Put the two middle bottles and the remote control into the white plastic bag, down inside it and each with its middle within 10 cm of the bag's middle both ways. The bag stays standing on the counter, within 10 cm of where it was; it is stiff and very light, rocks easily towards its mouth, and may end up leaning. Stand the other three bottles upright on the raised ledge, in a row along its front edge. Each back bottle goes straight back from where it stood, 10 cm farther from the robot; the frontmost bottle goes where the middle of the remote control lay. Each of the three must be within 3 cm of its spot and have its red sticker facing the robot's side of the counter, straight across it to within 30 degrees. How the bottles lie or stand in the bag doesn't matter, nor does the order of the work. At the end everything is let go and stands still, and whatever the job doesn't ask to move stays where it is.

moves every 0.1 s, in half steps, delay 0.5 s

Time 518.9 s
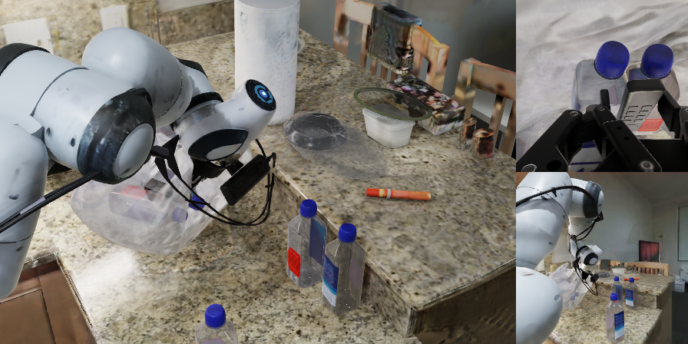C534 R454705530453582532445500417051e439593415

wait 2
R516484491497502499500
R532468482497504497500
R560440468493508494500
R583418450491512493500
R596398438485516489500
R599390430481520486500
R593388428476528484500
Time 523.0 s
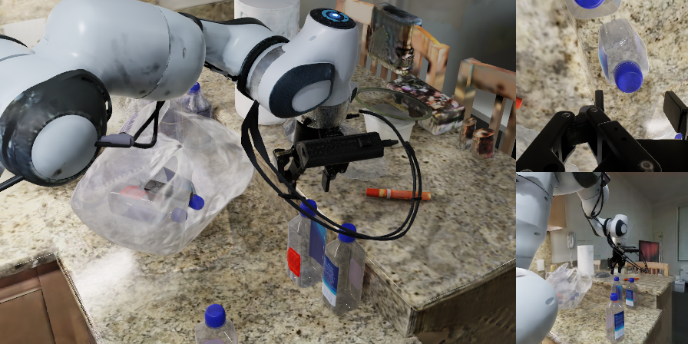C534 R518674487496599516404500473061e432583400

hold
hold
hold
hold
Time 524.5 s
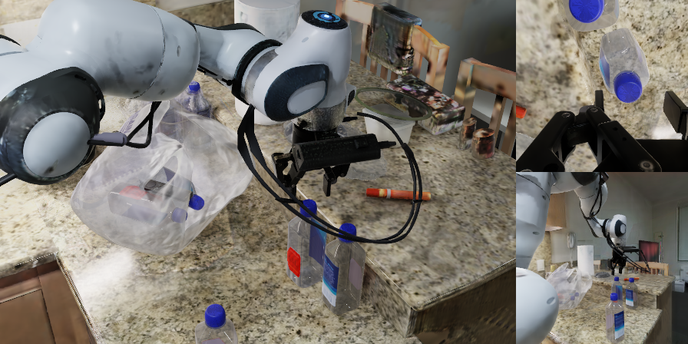C534 R518676485499599514403503476061e431582399

R506524508
R506526508
R505522507501500502460
R505518507501500502460
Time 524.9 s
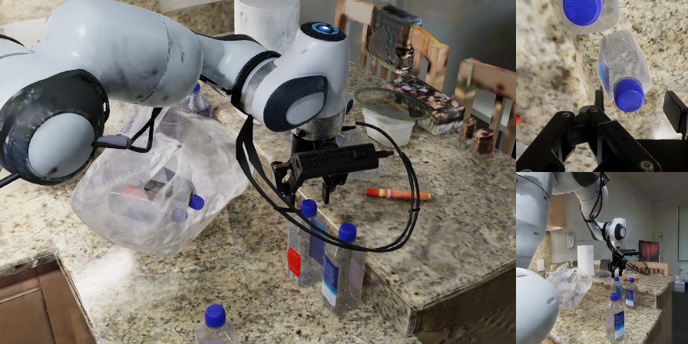C534 R518680485499599513403503476061e431582400

R505512507501500502460
R505508507502500499460
R505506507502500499463
R505508507501500502469
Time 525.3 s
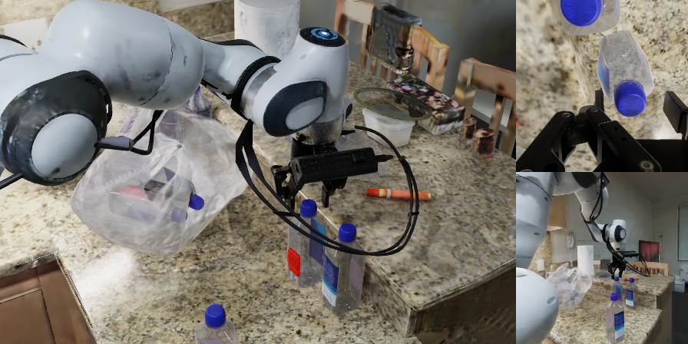C534 R518682485499599514403503476059e432583400

R504508505501498502470
R504508505501498502470
R502506506
R502506506
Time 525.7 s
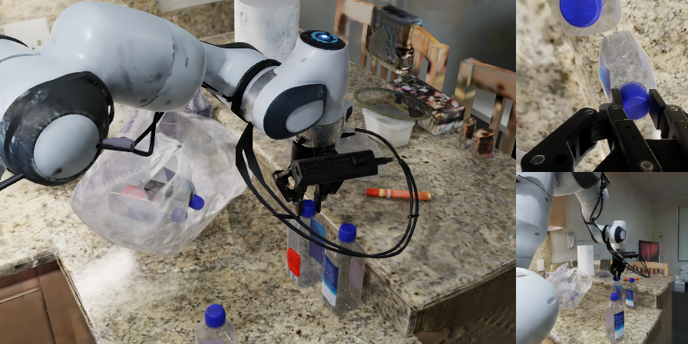C534 R518683485500599514403503476031e432583400

R502506504
R502506504
R501506502
R501506502
R501506502
R501506502
R501506502
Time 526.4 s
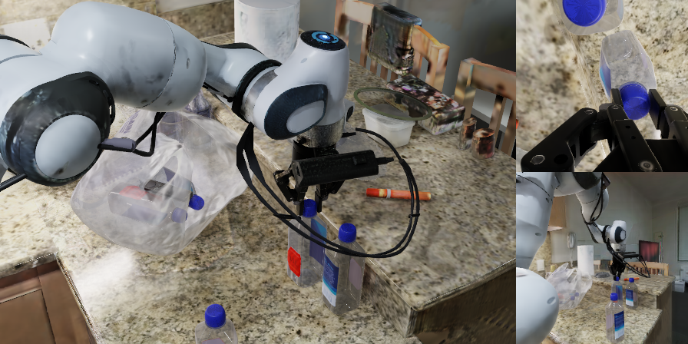C534 R518683486500599514403503476031e432583400

R501506502
R499506503
R498506501
R492490501
R485476500
R476436499501500502490
R469396498
R470352495501504502490
R471322493
R474356494
R490364502
R506370510500506504490
R534400525500506504490
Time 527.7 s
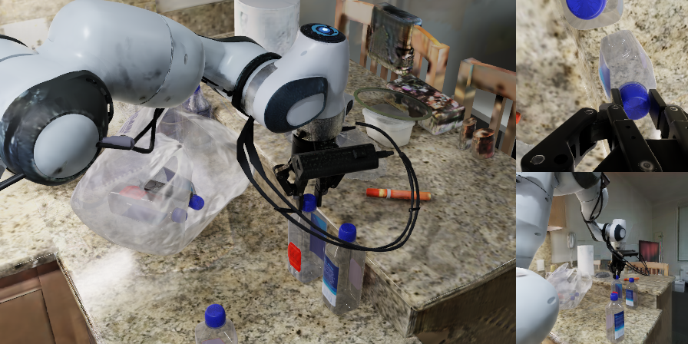C534 R518678486500599514403503475031e431583400

R560428535500506504490
R580460545
R569482536
R569490536
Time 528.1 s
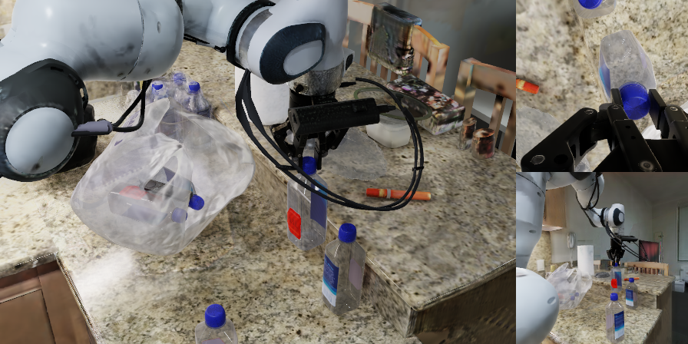C534 R517658486501599514403504476031e428580398

R563488532
R558482530
R551478528
R542478523
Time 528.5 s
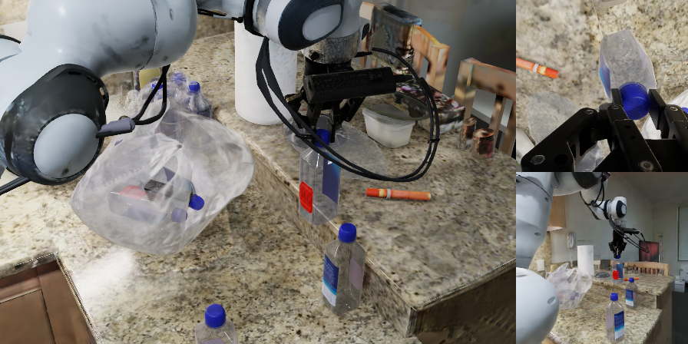C534 R524648491500599515403504478031e433584401

R531478517
R522482512497504499490
R514486507
R508490503
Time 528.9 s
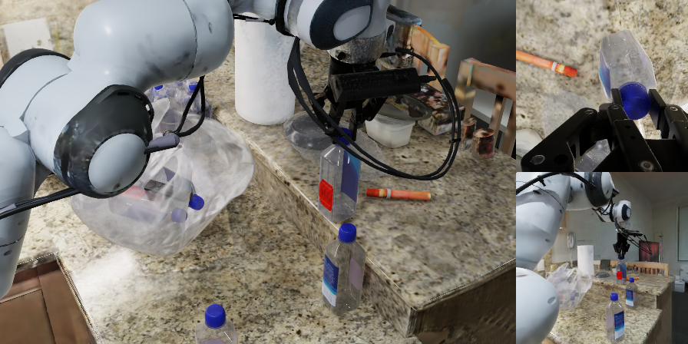C534 R533650495499599515402502478031e443592407

R504492500
R504492498
R504492498
R504486498
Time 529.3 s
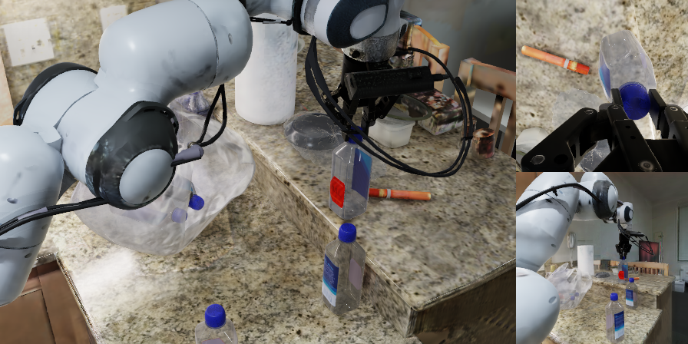C534 R539651498499599515402502479031e449598411

R501484497
R500484496
R498484496
R498484494
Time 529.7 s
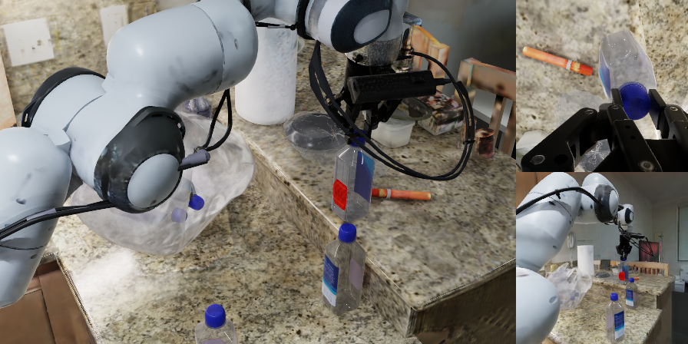C534 R540653499499599515402502479031e450600412

R498484494
R498484494
R497484497
R497488497
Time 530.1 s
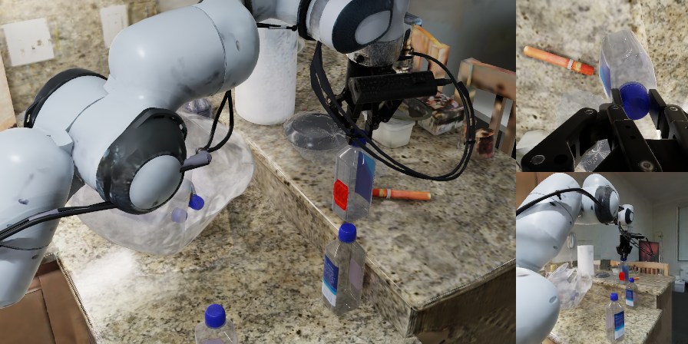C534 R541654499499599515402502479031e450600412

R497494499
hold
hold
hold
R499506498
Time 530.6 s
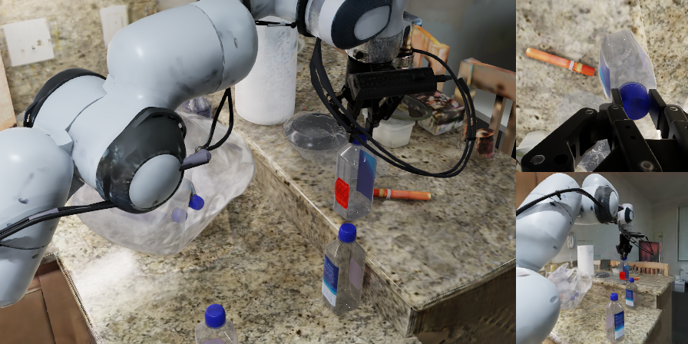C534 R540652499500599514402503480031e450600413

R499512498
R499518498
R499524498
R498520501
R500514500502502499520
R501508502504502498520
R501508502504500498520
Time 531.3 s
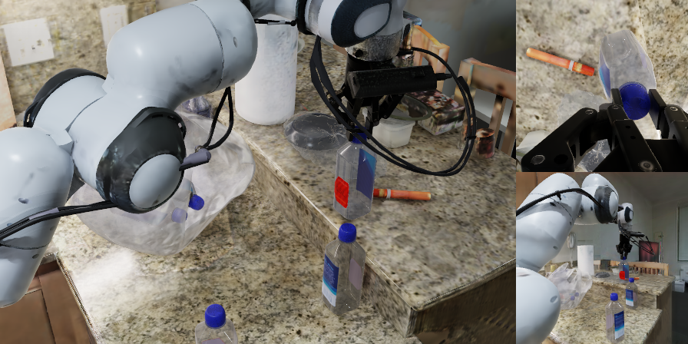C534 R540652499500599514402502480031e450600413

R501508502504500498512
R501506502
R498504501
R497500497
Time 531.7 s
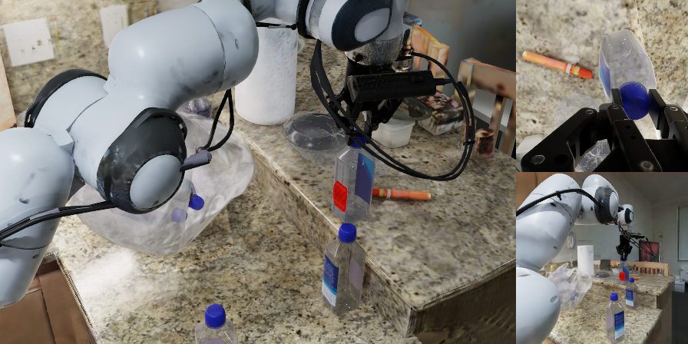C534 R540654498499599513402501480034e450601413

R494496496
R494494496
R494494496
R496496500
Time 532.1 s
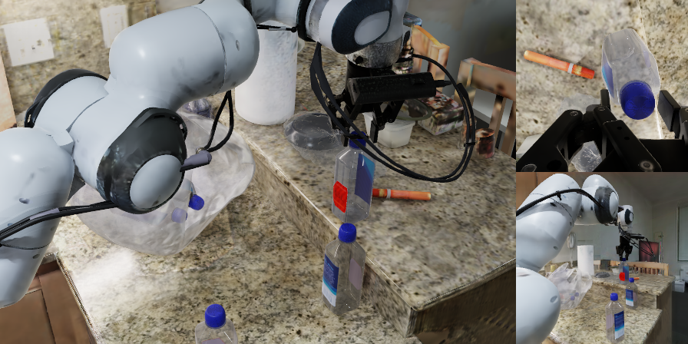C534 R541655499500599514402502481051e450600413

hold
R498502505
R500502504
R502502504
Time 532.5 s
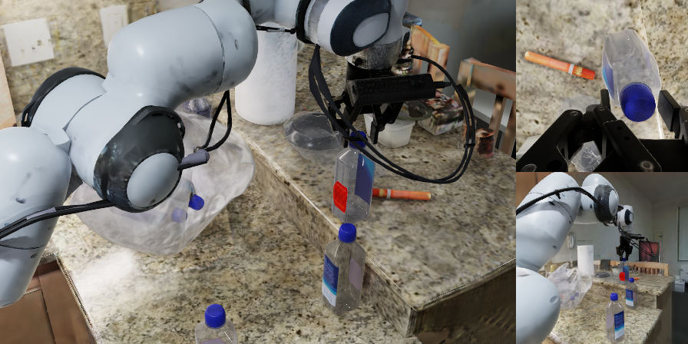C534 R541655499500599514402503481051e450600412

hold
hold
hold
hold
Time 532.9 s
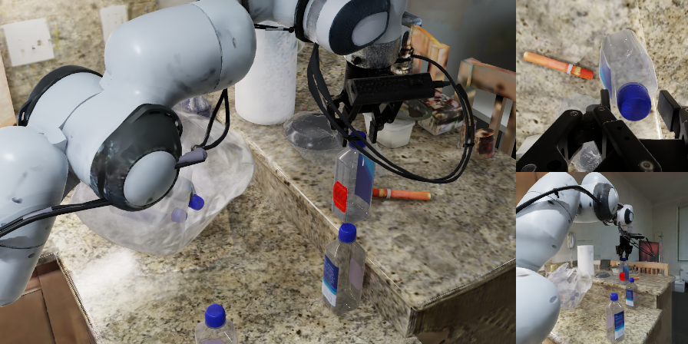C534 R540654498500599514402503481051e449599412

hold
hold
hold
hold
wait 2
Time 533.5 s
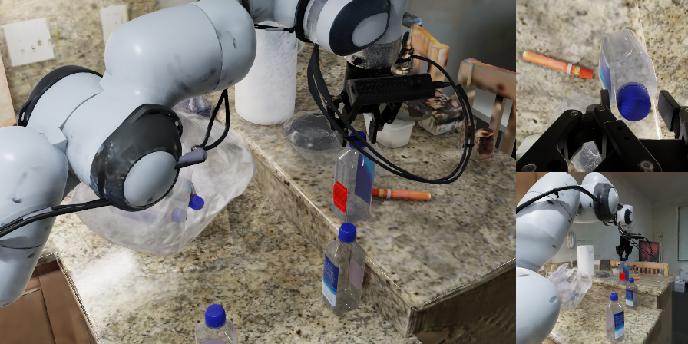C534 R540654498500599514402502481051e449599412

hold
hold
hold
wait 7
R494474496498492501500
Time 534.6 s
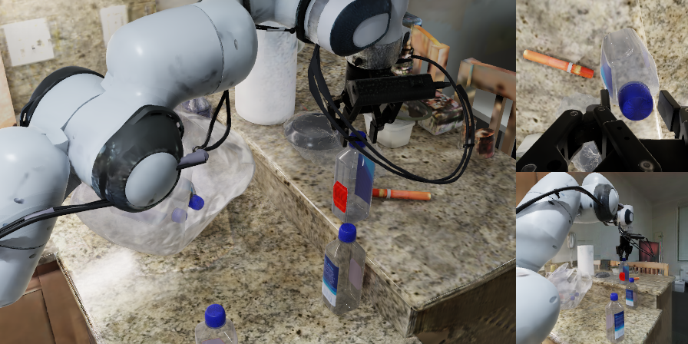C534 R540655499500599515402502480051e450599412

R491450493499484503500
R485428465499470503500
R485416439500460504500
R486442415500452506510
R482470399501450508510
R482490421500464506508
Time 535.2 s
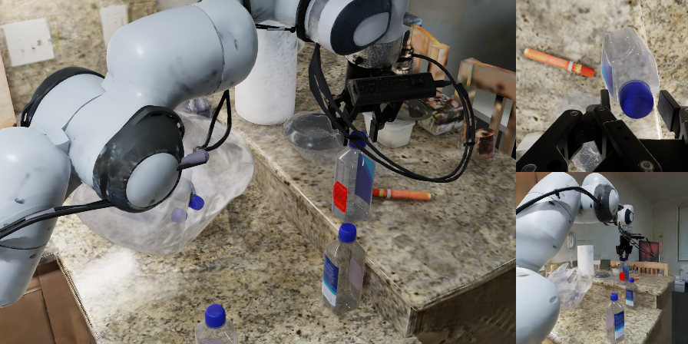C534 R540653499499599515402503479051e450599412

R473522425499464507500
R465544428496460506500
R463542442496466506500
R468554444498466505500
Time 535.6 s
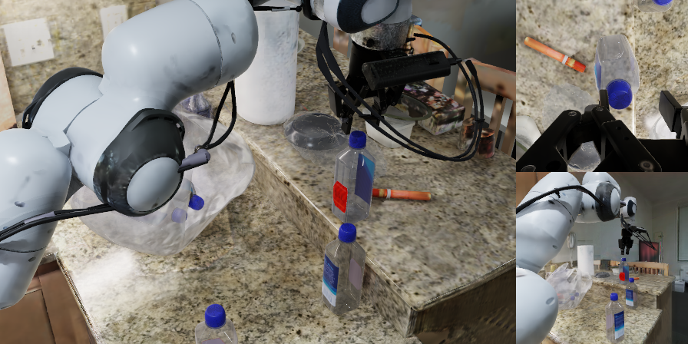C534 R540644492495599515408502460057e451599410

R471564447500466504500
R473564451501468502500
R474572453501468502500
R473572457501470502500
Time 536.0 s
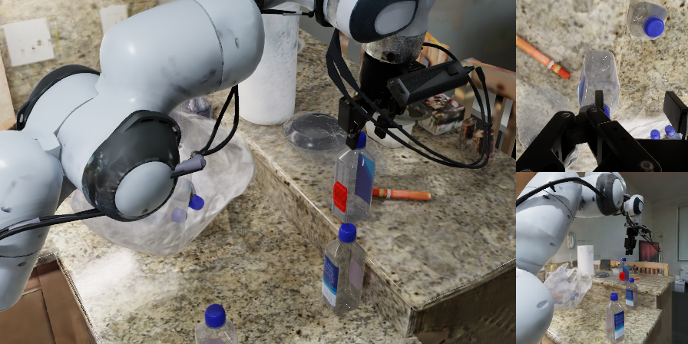C534 R540646482490598514418499443061e450596405

R473568461501472502500
R475558465501476502500
R476548469500482500500
R478536474500486500500
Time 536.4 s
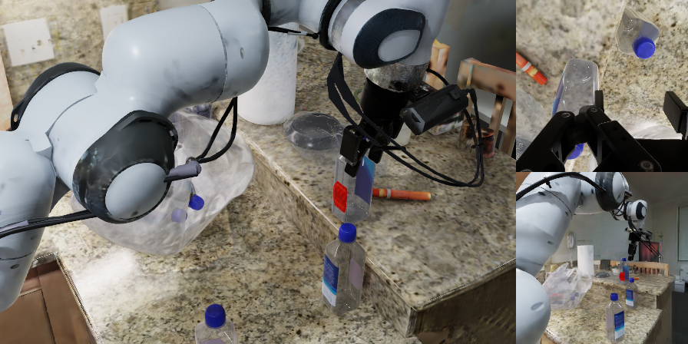C534 R539655476485598512430497429061e450594402

R479528476500488500500
R481522480499490498500
R483518481499492498500
R483518481499494498500
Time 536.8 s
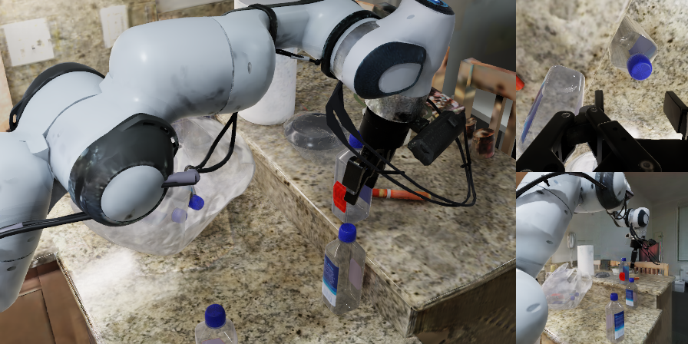C534 R538665472481598510440497420061e450594400

R485518480497494499500
R485518480497494499500
R486514482
R489508483
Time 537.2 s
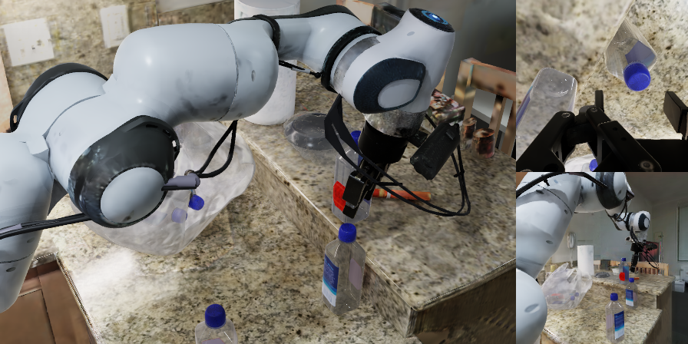C534 R537670471480598509446497416061e450594400

R489504485
R489502485
R489502485
R491502484
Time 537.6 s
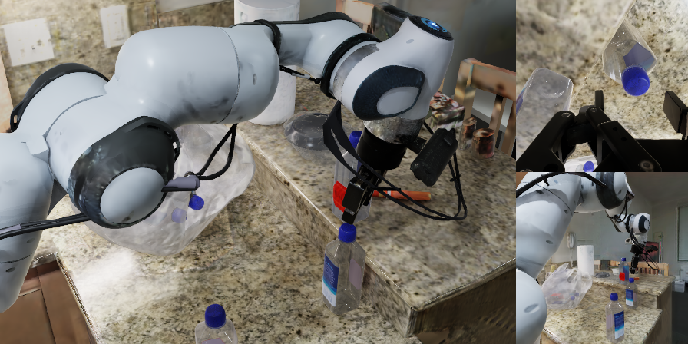C534 R536673470479597509448497414061e450594400

R489502485
R490500487
R494498490
R498500494
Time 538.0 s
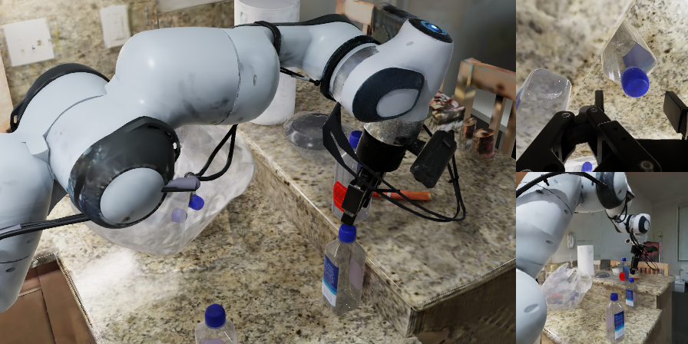C534 R536673470479597509449497414061e450593400

hold
R504502498
R504502500
R505502502
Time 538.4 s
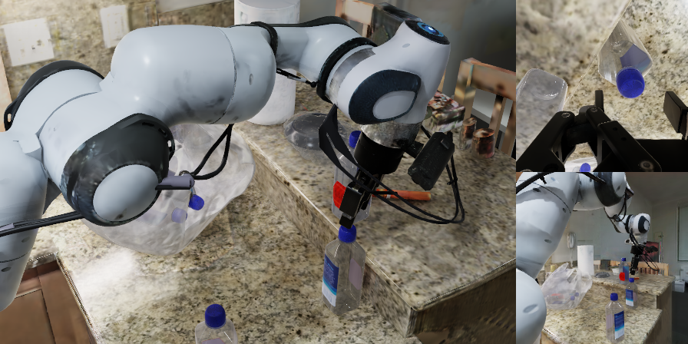C534 R535674468480598508449497414061e449592399

R503500503
R503500503
R503500503
R503500503
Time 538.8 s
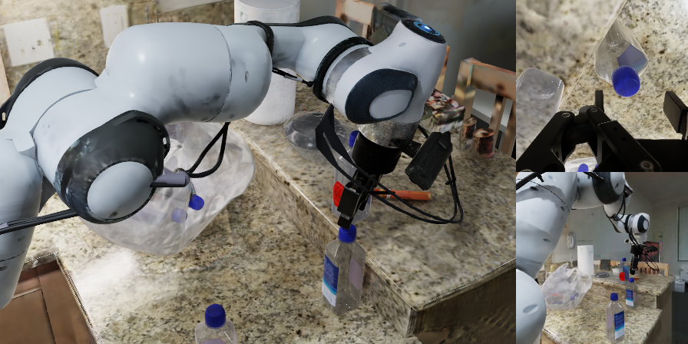C534 R534673468480598508449496414061e448591398

R503500503
R503500503
R503500503
R503500503
R503500503
R503500503
R503502503
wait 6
R496508500
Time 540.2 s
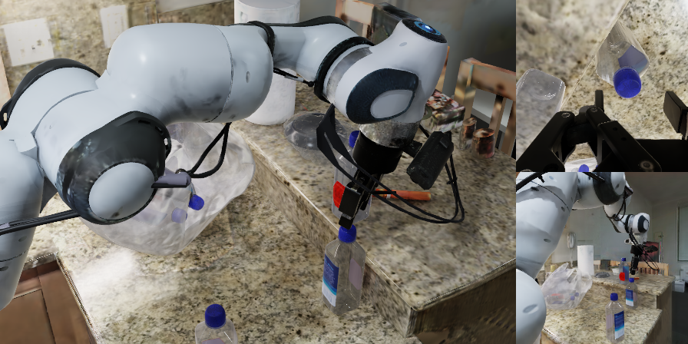C534 R535674468480598508449496414061e448592399

R496520500
R494532500
R494538500
R492540501
R492536501
R493524499
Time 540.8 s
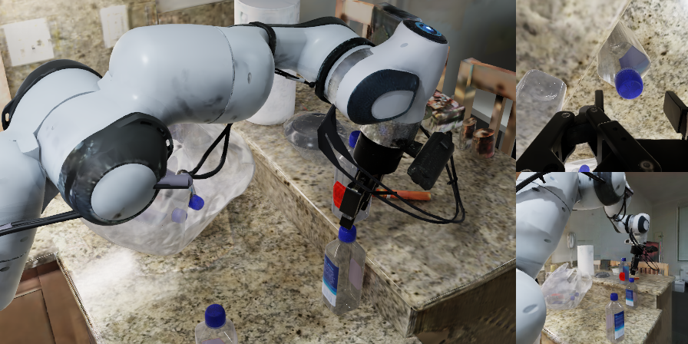C534 R535674468480598508449496414061e449592399

R493520499
R493520499
R493522499
R493526499
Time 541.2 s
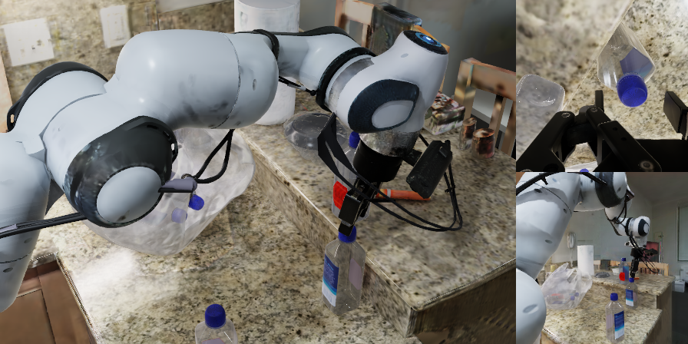C534 R535678468479598507449496414061e450593399

R493522499
R493516499501500497460
R493510499501500497460
R495506498501500497460
